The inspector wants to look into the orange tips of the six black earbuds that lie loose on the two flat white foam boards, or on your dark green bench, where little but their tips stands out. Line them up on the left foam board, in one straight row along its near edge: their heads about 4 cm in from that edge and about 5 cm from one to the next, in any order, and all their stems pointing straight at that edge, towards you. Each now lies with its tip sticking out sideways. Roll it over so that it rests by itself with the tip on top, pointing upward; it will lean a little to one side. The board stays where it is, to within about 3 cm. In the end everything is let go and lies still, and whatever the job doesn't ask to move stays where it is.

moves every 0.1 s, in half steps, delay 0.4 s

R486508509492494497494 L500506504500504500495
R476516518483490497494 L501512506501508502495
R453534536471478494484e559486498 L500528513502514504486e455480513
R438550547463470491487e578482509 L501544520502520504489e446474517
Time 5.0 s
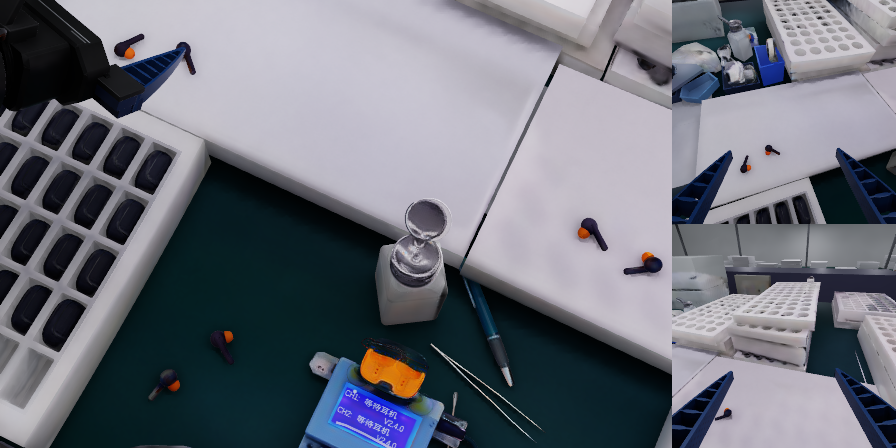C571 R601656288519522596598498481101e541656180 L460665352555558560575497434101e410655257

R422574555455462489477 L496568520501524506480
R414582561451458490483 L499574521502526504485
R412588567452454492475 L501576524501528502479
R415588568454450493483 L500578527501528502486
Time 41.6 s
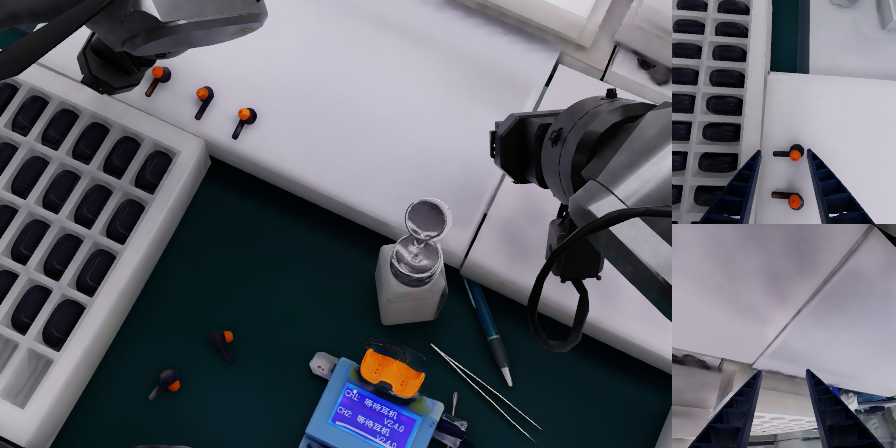C571 R546690340492585552401497490044e575603247 L445695360453586520538499592045e433601311

L545504392475524481500
L546510389475524481500
L547518386477524480494
L546526387479524479494
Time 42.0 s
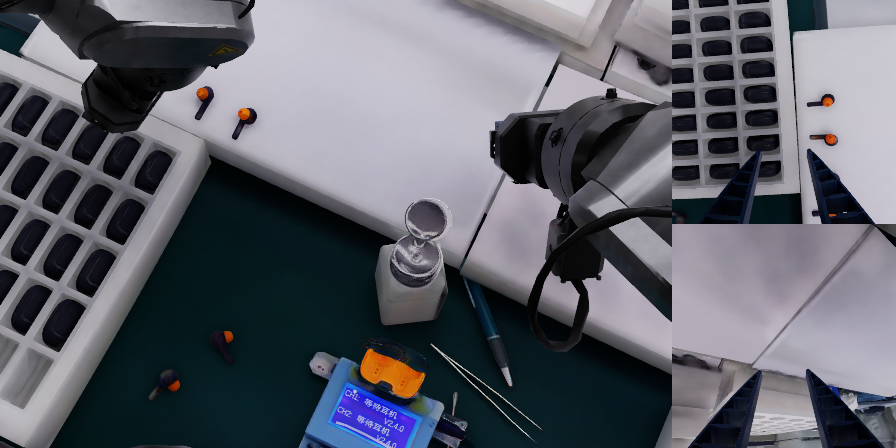C571 R546690340492585552401497490044e575603247 L454693342466593511551508586045e426593312

L545532385479524479495
L544536388481526478500
L539540401483524479500
L534542410485520483500
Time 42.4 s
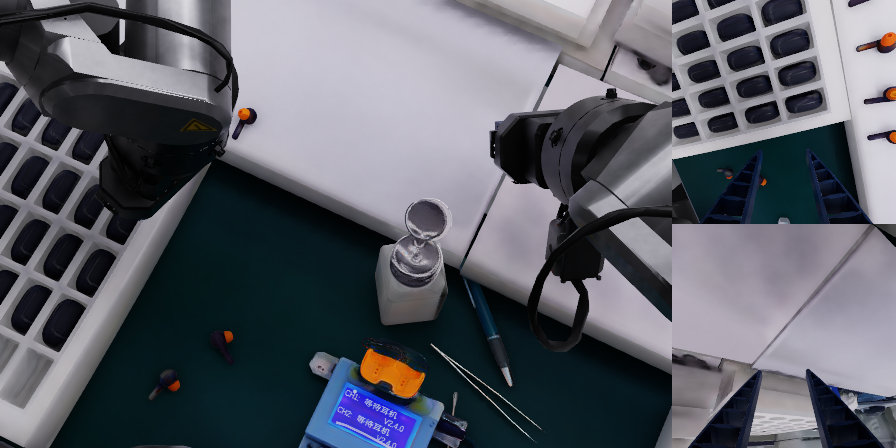C571 R546690340492585552401497490044e575603247 L464696318481598500567513573040e422592311

L522540436490514489500
L516540455494510492500
L507524479496504495500
L500508491
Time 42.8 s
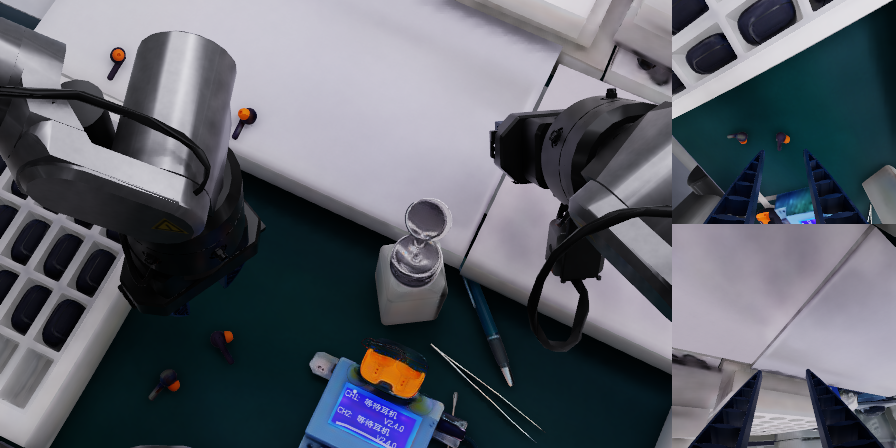C571 R546690340492585552401497490044e575603247 L473704298495599491579509560038e420597311

hold
hold
hold
L500508500500502500488
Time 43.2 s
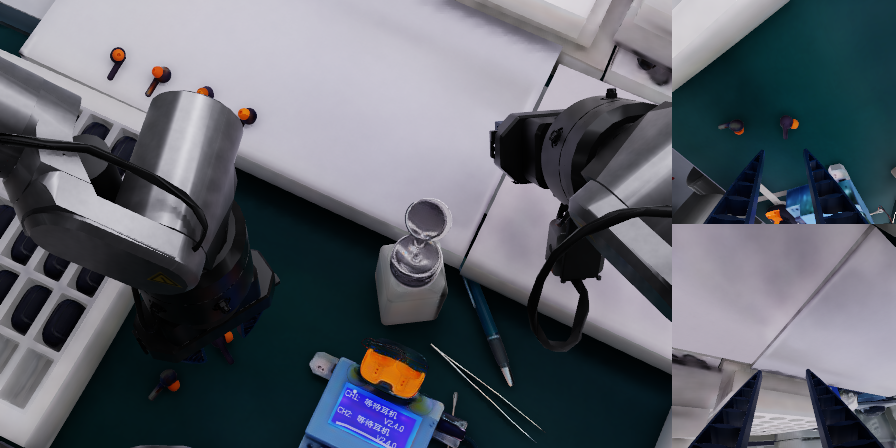C571 R546690340492585552401497490044e575603247 L475710293498599488582508556038e421602310

L498518501500504500488
L498524501500504500483
L499528503500504500489
L498526501500502500494
L499524498
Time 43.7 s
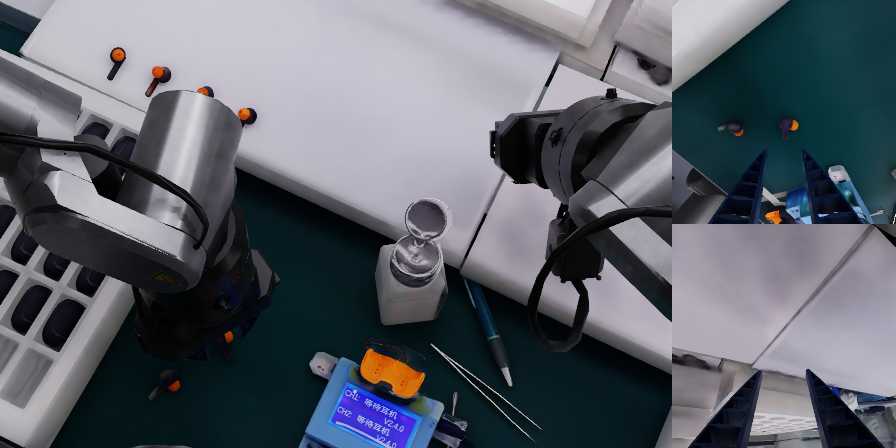C571 R546690340492585552401497490044e575603247 L474711293498599488583508555027e421603310

L499520498
L499516498
L500510500
L500508500
